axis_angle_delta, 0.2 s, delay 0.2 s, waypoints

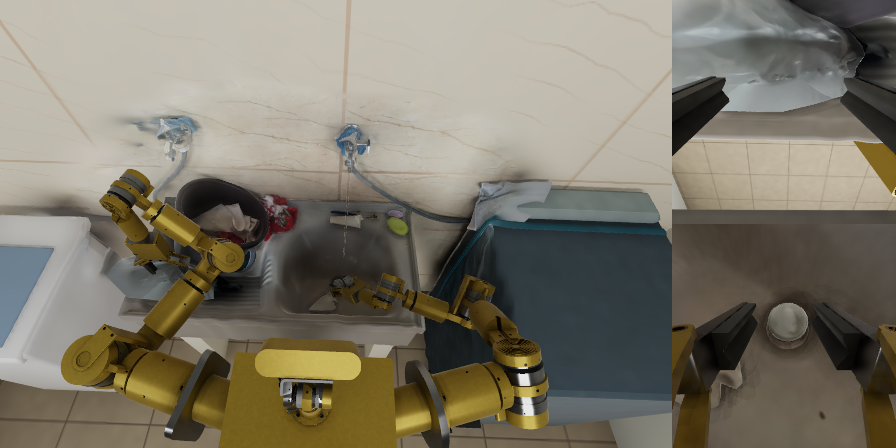R 457 -53 42, 51 36 -78, 57 -82 0, 51. L 346 495 328, 0 1 -100, 2 -100 -1, 91. Camera -126 -31 1387, 54 0 -84, 3 -100 2

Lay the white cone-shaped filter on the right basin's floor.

right position: 2.4 -0.9 10.4; rotation: -0.49 -0.06 0.87 10.9; gripper: 6.1
left rotation: 0.31 0.62 0.72 0.1
